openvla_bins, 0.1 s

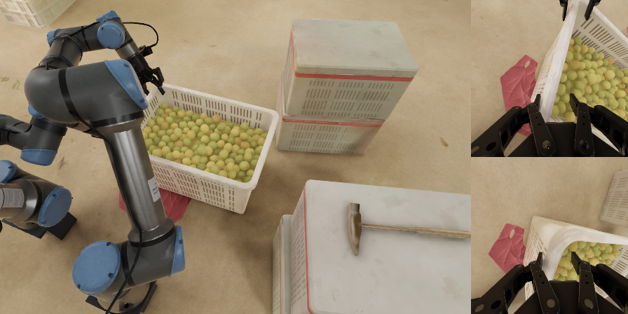R -320 -252 1142, 39 72 57, 91 -23 -34, 56. L -390 -79 1016, 37 19 91, 92 -22 -33, 56. Camera 1073, 0 -57 -82

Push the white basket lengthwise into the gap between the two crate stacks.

129 128 128 128 128 128 164 128 128 129 128 128 128 164
